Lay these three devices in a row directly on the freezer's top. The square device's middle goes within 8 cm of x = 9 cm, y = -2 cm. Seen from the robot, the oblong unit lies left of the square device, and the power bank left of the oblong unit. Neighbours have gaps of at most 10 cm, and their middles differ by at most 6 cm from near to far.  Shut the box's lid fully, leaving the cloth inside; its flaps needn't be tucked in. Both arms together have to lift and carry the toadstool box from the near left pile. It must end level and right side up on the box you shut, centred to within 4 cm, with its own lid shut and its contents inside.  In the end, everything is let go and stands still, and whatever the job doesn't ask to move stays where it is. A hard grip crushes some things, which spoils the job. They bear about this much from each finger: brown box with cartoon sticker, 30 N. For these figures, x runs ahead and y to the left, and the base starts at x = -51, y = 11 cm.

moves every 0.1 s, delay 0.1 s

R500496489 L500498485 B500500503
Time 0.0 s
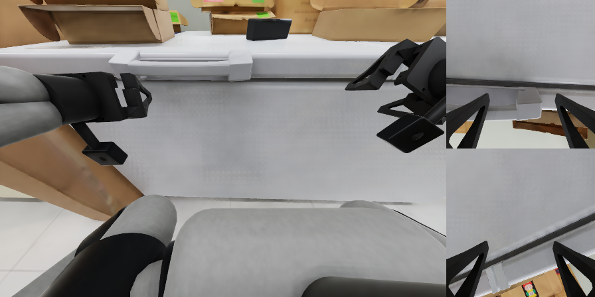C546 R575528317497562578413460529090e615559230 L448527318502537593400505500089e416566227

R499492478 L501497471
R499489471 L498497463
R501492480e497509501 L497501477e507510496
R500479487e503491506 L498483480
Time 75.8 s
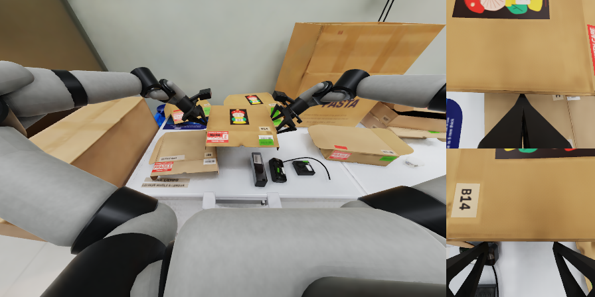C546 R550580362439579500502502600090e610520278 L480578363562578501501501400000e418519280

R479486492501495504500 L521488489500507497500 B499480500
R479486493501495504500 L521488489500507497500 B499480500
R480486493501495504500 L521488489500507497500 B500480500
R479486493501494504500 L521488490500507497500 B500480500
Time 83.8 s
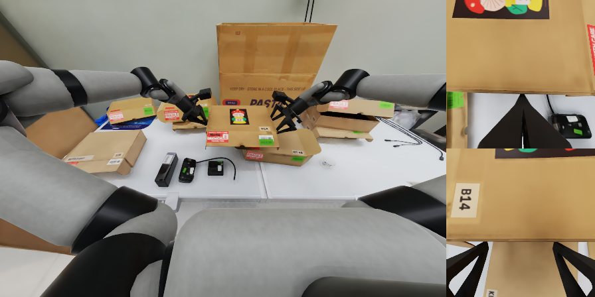C546 R553582361439580500502502600090e613522277 L483580362562579501500500400000e421521280

R479486493501495504500 L521488489500507497500 B499480500
R479485493502495504500 L521488489500507497500 B499480500
R479486493501495504500 L521488489500507497500 B499485500
R479486492501494504500 L521488490501506497500 B499490500
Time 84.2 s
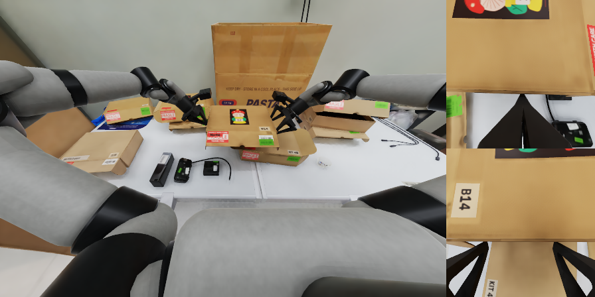C546 R553581360439580500502502600090e613522277 L484579362562579500500500400000e421520279

R479485493501494504500 L521488490501506497500
R479485494502494504500 L521488490501506497500
R479486494502494504500 L521488490501507497500
R479485494502494504500 L521489490500506497500
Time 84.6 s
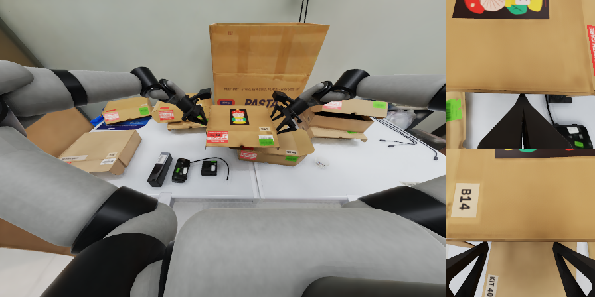C546 R553583362439579500503502600090e613524278 L483581364562579500500500400000e421522282

R494486493502497504500 L536489493501508497500
R509487492502499504500 L551490496501510497500
R510487492501499504500 L553490494501511497500
R511487492501499504500 L553491494500511497500
R514486492502499504500 L556491495500511496500
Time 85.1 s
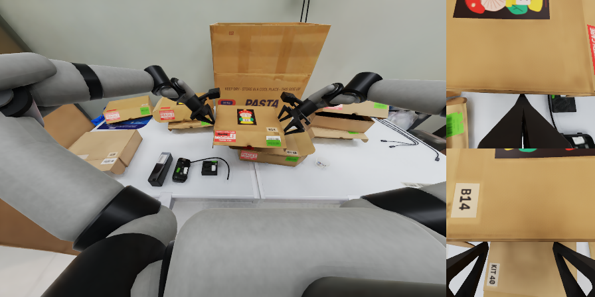C546 R565584360439579502506502600090e620527273 L496581364562579499497500400000e430520285

R511486493502499504500 L553491494501510496500
R510487493501499504500 L553492493500510497500
R514486494501500503500 L557491494500511496500
R511485495502499503500 L554490494501511496500
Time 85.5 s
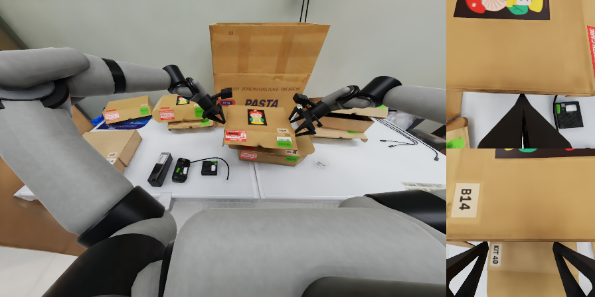C546 R577584359439579505511502599090e624531268 L507582367562579495492500400000e437519291

R510490495502499504500 L554494492500510496500
R511493495502499504500 L555497492500510497500
R509493495502499504500 L553497490500510497500
R499498496502498504500 L543502487500509496500
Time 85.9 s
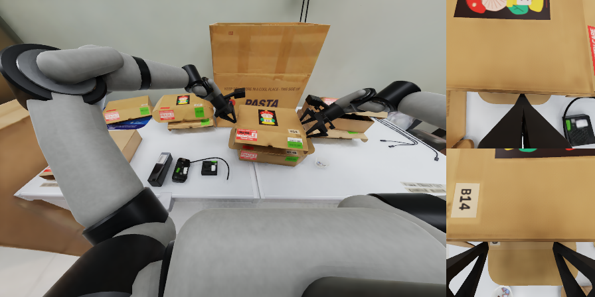C546 R588586358440579509517502599090e626536263 L519583370561579493487501401000e446519298

R491501497502497503500 L536505486499508495500
R488502498502496503500 L533505486499508496500
R485496498502495503500 L530499485499507496500
R483493499502495504500 L528497485500507496500
